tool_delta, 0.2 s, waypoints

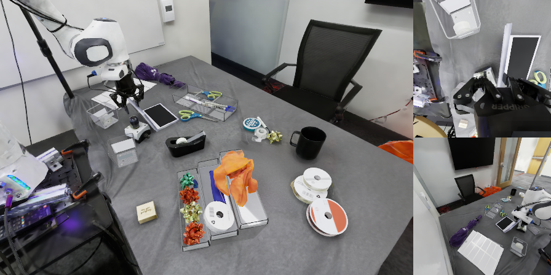R -346 492 753, -2 100 -2, 79 3 61, 46. Camera 603, -3 67 75, 100 5 0

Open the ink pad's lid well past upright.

R500491501496501500499
